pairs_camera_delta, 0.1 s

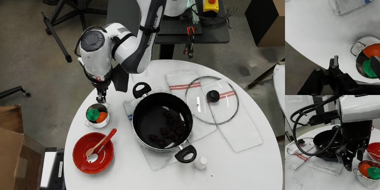R -157 -2 923, -4 44 89, -6 89 -45, 55. Camera 947, 0 -45 -89

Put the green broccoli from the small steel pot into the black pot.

position x=-29 y=+50 z=-7 rotation rx=-0.1 ry=-1.5 rz=-7.9 grip=-1
